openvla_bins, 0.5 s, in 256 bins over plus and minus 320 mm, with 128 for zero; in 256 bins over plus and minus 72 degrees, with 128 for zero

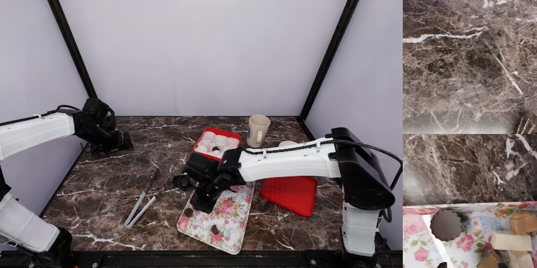R -9 229 642, -32 60 73, 39 -62 68, 37. L -313 67 741, 18 43 88, 96 -28 -6, 95. Camera 658, 0 -76 -65

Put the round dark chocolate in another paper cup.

127 129 127 128 128 127 98 128 128 128 128 128 128 255
